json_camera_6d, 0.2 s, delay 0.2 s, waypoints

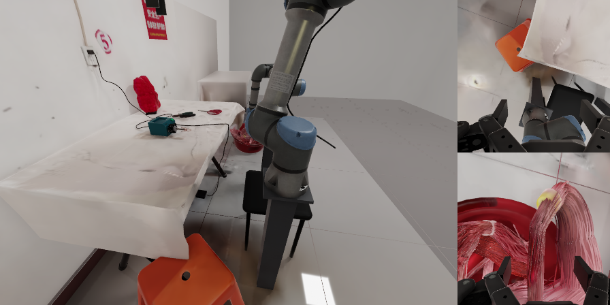R 231 -292 2056, -42 77 47, -91 -37 -20, 75. L -141 -280 355, 1 86 52, -15 -51 85, 86. Camera 1159, 0 -86 -52
{"right": {"position": [0.231, -0.292, 2.056], "rotation": [-0.015, 0.514, -0.857, -0.907, -0.368, -0.205], "gripper": 0.075}, "left": {"position": [-0.141, -0.280, 0.355], "rotation": [-0.988, 0.085, -0.128, -0.154, -0.510, 0.846], "gripper": 0.086}}

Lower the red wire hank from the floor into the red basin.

{"right": {"position": [0.221, -0.272, 2.070], "rotation": [-0.017, 0.517, -0.856, -0.906, -0.370, -0.205], "gripper": 0.071}, "left": {"position": [-0.141, -0.280, 0.357], "rotation": [-0.988, 0.089, -0.128, -0.155, -0.512, 0.845], "gripper": 0.087}}
